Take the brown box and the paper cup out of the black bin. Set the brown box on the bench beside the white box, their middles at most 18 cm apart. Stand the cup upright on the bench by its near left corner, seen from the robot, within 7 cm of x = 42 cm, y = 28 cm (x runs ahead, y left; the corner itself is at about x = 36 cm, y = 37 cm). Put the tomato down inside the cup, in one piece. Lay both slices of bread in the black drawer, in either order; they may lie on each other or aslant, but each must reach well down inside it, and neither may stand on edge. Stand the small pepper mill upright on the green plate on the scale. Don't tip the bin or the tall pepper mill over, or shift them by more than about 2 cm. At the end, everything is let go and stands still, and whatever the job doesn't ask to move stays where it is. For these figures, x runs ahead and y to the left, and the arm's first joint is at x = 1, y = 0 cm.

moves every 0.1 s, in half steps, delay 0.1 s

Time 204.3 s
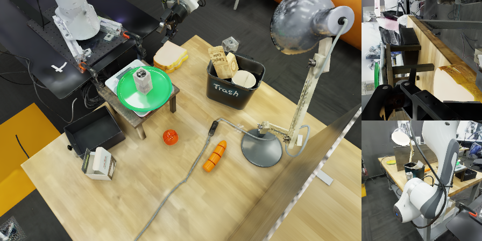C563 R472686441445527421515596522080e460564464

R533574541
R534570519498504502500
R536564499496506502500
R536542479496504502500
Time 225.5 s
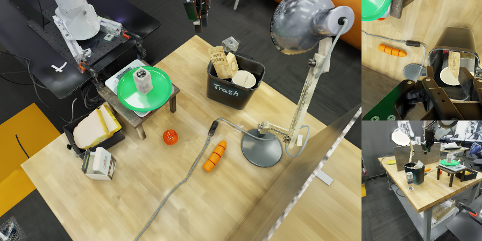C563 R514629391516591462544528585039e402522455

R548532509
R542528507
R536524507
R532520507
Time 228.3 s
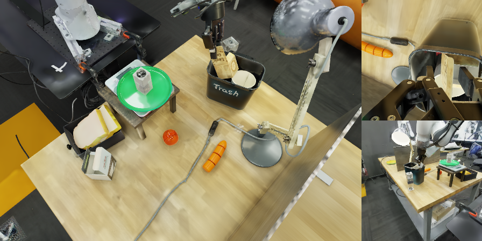C563 R527654387517590460544529585039e420531432

R508506494500500500461
R506500498500500498464
R504496498500500498474
R500498498500500500484
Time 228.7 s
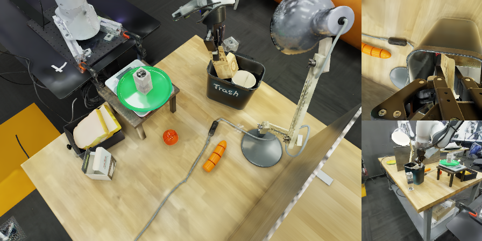C563 R528655386517590461544528585011e421533430

R500498498498500500494
R500498500500500500495
R500498502500500500495
hold
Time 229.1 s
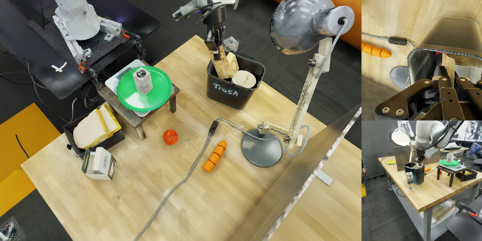C563 R528655386517590461544528585005e422533430

hold
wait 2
R498466496
R500434490
R500390490
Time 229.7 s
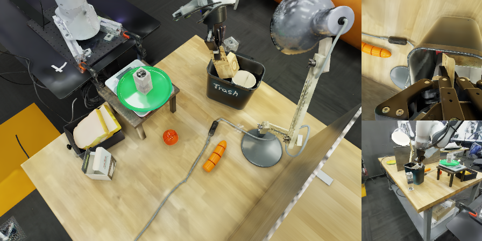C563 R529654386518590461545528585005e421532431

R494358490
R486340494496498504495
R480334498496498506495
R476384502496498508495
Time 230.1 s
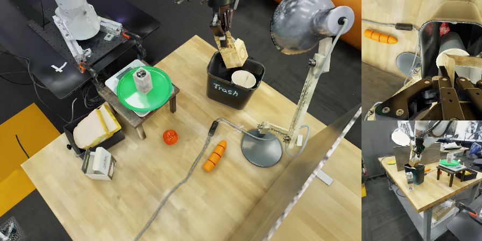C563 R532635384520590462546526585005e416528437

R476436504498498508495
R478482504500498508495
R480508502502498508495
R480514500502500508495
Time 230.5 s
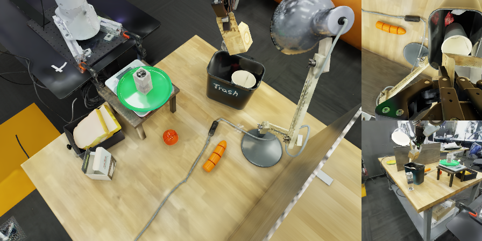C563 R531622385520589459546528584005e411525444

R482512500502500508495
R488508502502500506495
R494504502
hold
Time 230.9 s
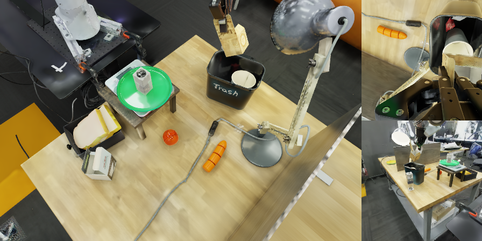C563 R529624384518590460545528584005e411525444

hold
hold
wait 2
R487502472504500504495
R475506446506502506495
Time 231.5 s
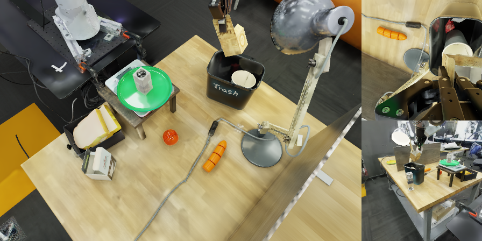C563 R528624384517590461545528585005e411525444

R466508425508502508495
R466508411510502510495
R468510407510502510495
R472512411510502510495
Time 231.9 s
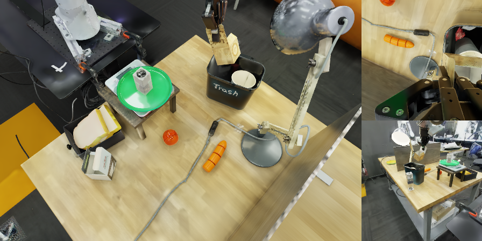C563 R522625375512593464545527585005e410525441

R474514412510502510495
R472514413512502510495
R472514413512502510495
R470514411510502510495
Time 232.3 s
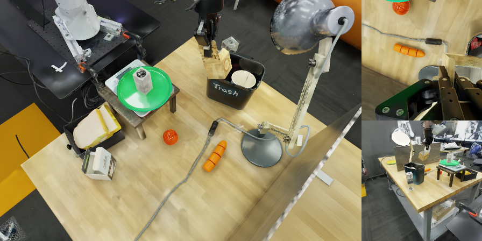C563 R515627362507595469544525586005e411527436

R466516411510502510495
R464518413510502510495
R477514434508502506495
R475514434508502506495
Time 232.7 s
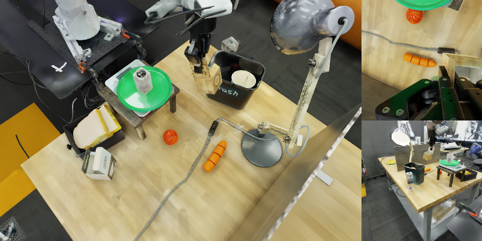C563 R508630350501597474544523587005e412529429

R471516433508502508495
R463516427508502508495
R456520421508502508495
R452522417508502508495
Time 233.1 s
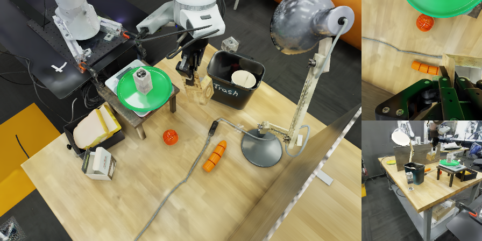C563 R502632341497598478544521587005e412531424

R459522427508502508495
R457524427508502508495
R455524429508502508495
R455524431508502508495
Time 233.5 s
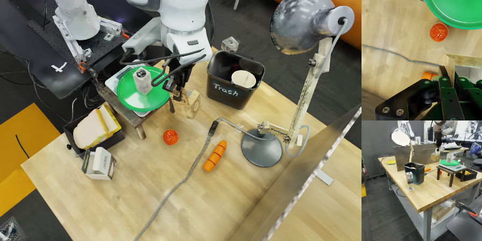C563 R493635331493598482544519588005e412534419

R451524427508502508495
R449526427508502508495
R449526427506504508495
R446528425506504508495
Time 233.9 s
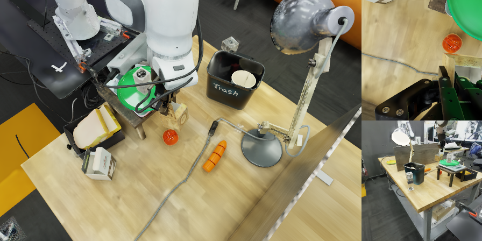C563 R484639322488598487544517588005e412538413

R444530425506504508495
R446528425506502510495
R444532423508502510495
R444534423508502510495
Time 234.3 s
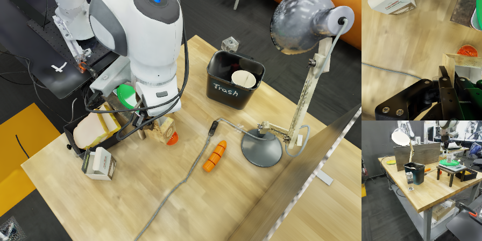C563 R474643313484598492544515588005e411542407

R455530429506502510495
R455538429504502510495
R453542429504502510495
R451546429502502510495
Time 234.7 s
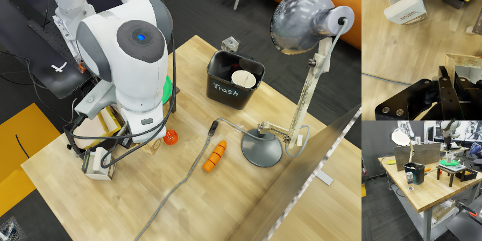C563 R466648305481598497545512589005e411548401

R451558429502502510495
R453568431500502510495
R459572435500500510495
R467582445498500510495
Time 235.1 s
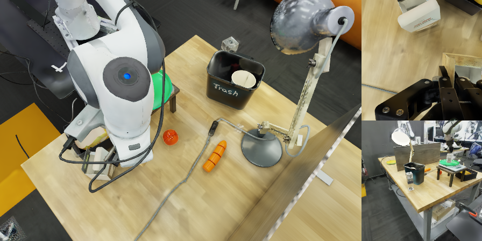C563 R459657298478598501545509589005e411555395

R475582452496500508495
R481576458494500508495
R489562460492498506495
R493550462492498506495
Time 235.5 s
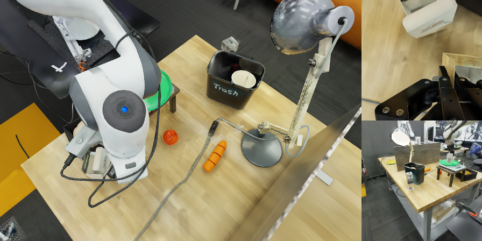C563 R454669296477597504546507588005e412562390

R497542466490498504495
R499536468490498504495
R499530470490498504495
R499526470490498506495
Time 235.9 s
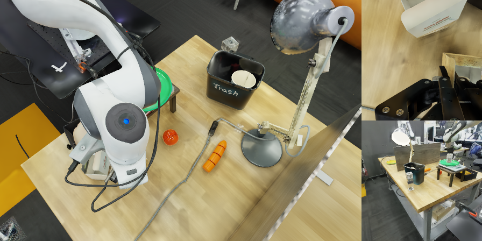C563 R454675295477597505546507588005e412566388

R499524470488498506495
R499518470488498506495
R501518472488498506495
R501520472488498506495
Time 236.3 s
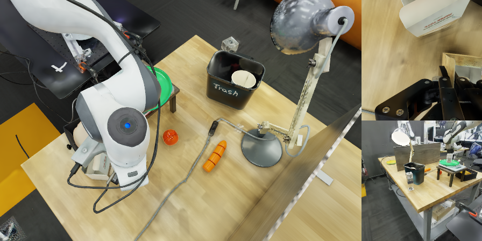C563 R454678294477597505546506589005e413568387

R501518472488498506495
R499514472490498506532
R499508472490500506532
R499506474490500506530
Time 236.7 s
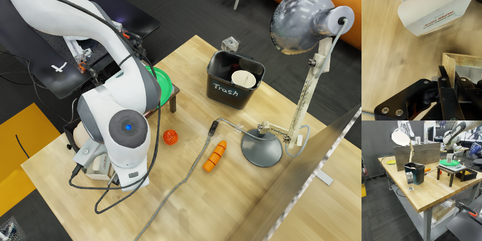C563 R454680294477597505546507589012e413569387

R500506476490498506520
R500504476490498506511
R502504480490500504500
R502504486492500502500
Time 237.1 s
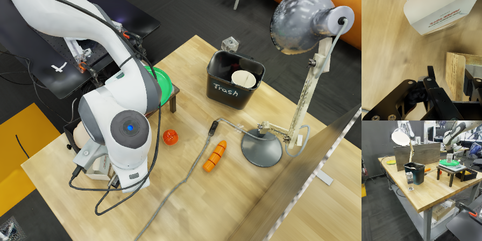C563 R454680292475597503545509589037e413570387

R502502492
hold
hold
hold
